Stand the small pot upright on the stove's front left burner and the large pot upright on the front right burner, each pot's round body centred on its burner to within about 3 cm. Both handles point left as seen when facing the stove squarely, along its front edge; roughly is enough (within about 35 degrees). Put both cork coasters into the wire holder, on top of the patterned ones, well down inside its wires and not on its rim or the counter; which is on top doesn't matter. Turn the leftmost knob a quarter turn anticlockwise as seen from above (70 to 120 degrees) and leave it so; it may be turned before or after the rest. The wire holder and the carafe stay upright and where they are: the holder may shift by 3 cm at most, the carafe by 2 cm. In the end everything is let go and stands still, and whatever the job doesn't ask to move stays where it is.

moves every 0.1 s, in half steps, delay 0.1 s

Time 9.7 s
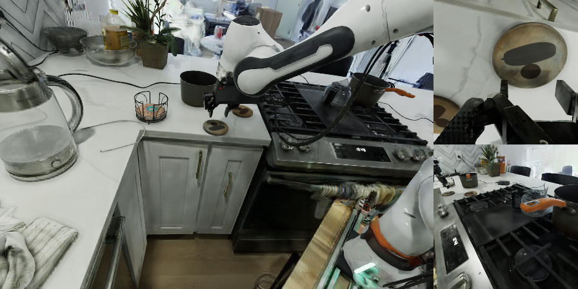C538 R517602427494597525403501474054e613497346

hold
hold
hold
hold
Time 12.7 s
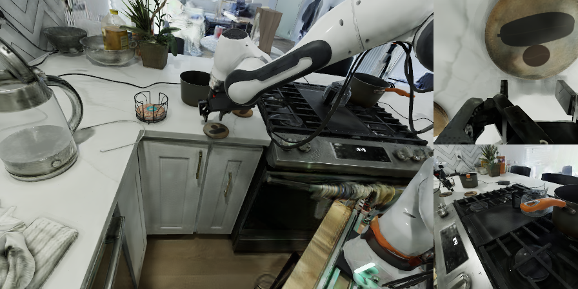C538 R513609432497596529406507467054e607502350

R537422419558440451500
R542434412561434449500
R545456405563432449500
R547474405563430449500
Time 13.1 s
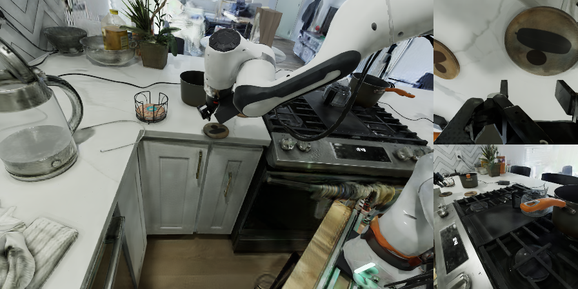C538 R514598422506583556426541447054e611497341

R545498405562430447500
R544516406562428447500
R537540424560428448500
R531556437560428448500
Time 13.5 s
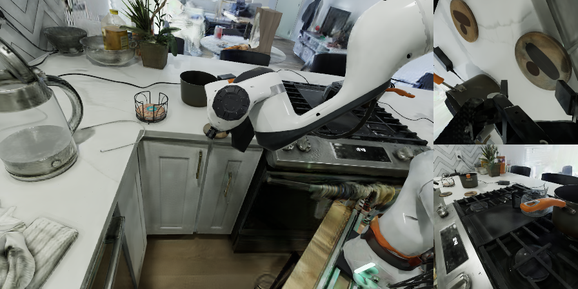C538 R518598409502559581463575446054e614494334

R524568466552436454500
R514576488545444458500
R503568514532460471500
R493560529520472479500
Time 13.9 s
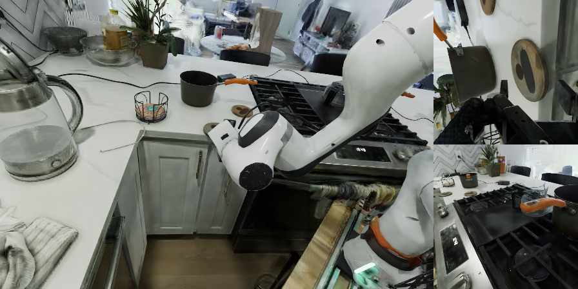C538 R521607405486536592498593463054e611495333

R490542535510482490500
R488530539506490494500
R489518529501492497500
R488516520499494498500
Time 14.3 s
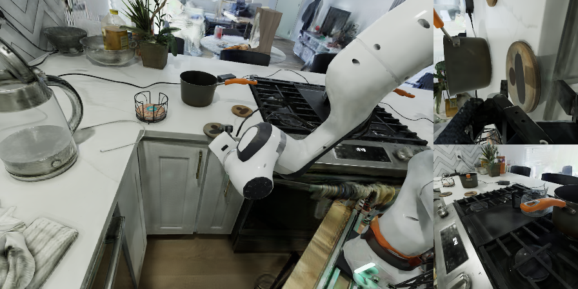C538 R520612410482530593506595470054e605498336

R491514508497494499500
R493516499497494499500
R495516496497494499500
R497516495496492497500
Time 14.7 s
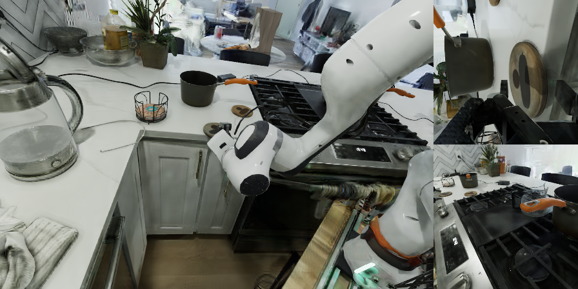C538 R519612413482530594506596471054e604499337

R497516495496492497500
R497514495497494499500
R500514496497494499500
R502510495
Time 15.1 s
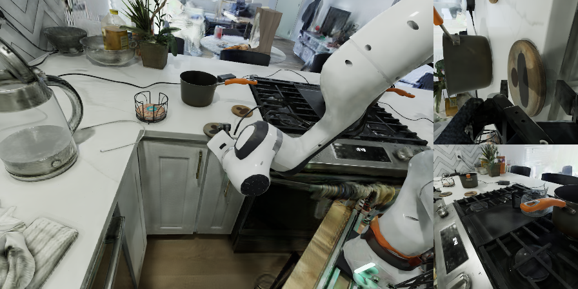C538 R519613413480530593507595471054e604499337

R502506495
R503502494
R502498495
R503498496
